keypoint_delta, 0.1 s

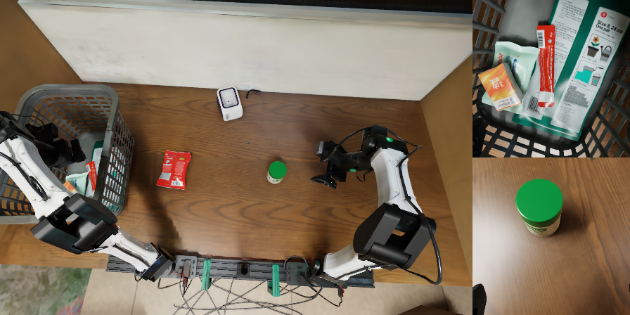R 288 744 294, -62 76 19, 29 0 96, 97. L -499 676 274, -9 97 20, 91 0 41, 96. Camera 908, 2 92 40, 100 -2 0

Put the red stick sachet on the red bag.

R500500500501500504499500495 L489518497515500494505506493
